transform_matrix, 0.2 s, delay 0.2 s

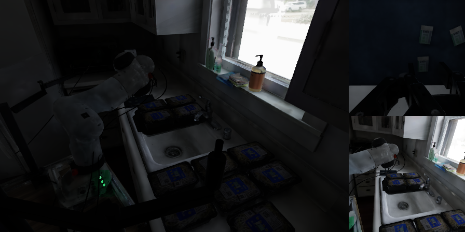R 511 545 33, 1 1 -100, -94 34 0, 40. Camera -92 -675 673, 54 66 -53, 78 -63 0
matrix: -0.336 -0.942 0.007 0.511 -0.942 0.336 0.015 0.545 -0.016 -0.001 -1.000 0.033; gripper: 0.040

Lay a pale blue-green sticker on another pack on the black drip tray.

matrix: -0.324 -0.946 -0.004 0.513 -0.946 0.324 -0.003 0.545 0.004 0.003 -1.000 0.030
